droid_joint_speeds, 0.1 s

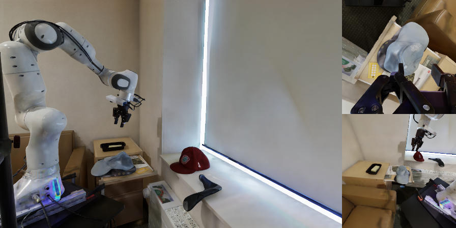R joints -1 -14 -8 -136 14 115 -15, 429 -17 317, -8 25 -96, 5 97 25, 55. Camera -369 -801 521, 88 45 -12, 46 -89 2

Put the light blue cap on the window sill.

[-0.01, 0.26, -0.17, -0.06, 0.39, 0.09, -0.53, 0.50]
